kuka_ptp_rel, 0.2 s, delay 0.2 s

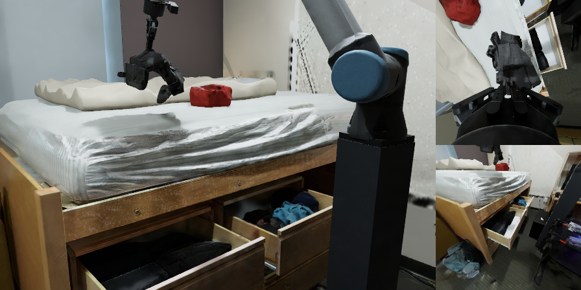R joints -159 -57 66 -118 -93 123, 699 399 275, 33 7 -94, -92 23 -31, 8. Camera -623 848 203, 85 -48 -22, -49 -87 0

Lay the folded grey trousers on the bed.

PTP_REL {A1 1.27, A2 5.09, A3 -3.91, A4 -1.11, A5 -0.45, A6 1.19}
GRIP(0.1)
